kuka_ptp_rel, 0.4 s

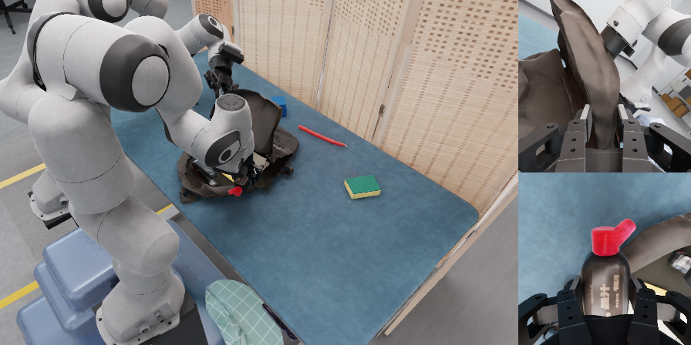R joints 12 -2 6 -161 9 168 115, 389 -130 95, 13 7 -99, -48 87 0, 44. L joints 22 42 -16 -93 -42 75 59, 510 124 206, -56 -80 -22, -73 35 59, 25. Camera -67 -737 942, 44 52 -73, 76 -65 0

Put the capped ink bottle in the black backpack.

R: PTP_REL {A1 4.82, A2 8.36, A3 2.88, A4 8.75, A5 -14.08, A6 -0.65, A7 21.77}
R: GRIP(4.2)
L: PTP_REL {A1 -0.02, A2 -0.07, A3 0.07, A4 -0.01, A5 -0.04, A6 -0.07, A7 0.01}
L: GRIP(0.3)
